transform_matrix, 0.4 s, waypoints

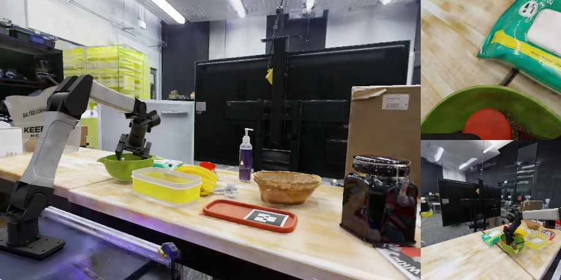R 420 -8 49, 37 48 -79, 49 -83 -27, 74. Camera -431 -624 264, 95 30 -10, 31 -95 3
matrix: 0.789 0.489 0.373 0.420 0.287 -0.829 0.480 -0.008 0.544 -0.271 -0.794 0.049; gripper: 0.074

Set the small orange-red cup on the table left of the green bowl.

matrix: 0.792 0.489 0.366 0.415 0.296 -0.832 0.469 0.001 0.534 -0.263 -0.803 0.042
